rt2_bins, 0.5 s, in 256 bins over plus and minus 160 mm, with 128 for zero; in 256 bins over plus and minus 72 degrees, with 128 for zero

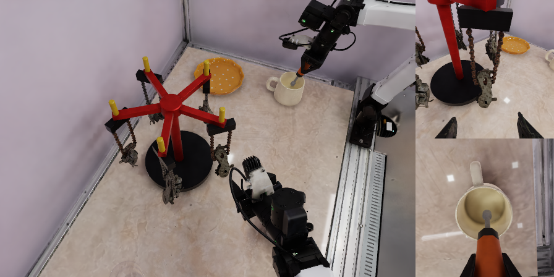R 254 -425 155, 20 -1 -98, -9 -100 -1, 24. L 295 75 213, 71 -63 -32, -65 -76 6, 60. Camera 242 413 885, 23 -50 -83, -91 -41 0

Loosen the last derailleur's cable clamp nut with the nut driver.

0 125 128 112 128 130 128 255 128 128 128 128 128 128 94
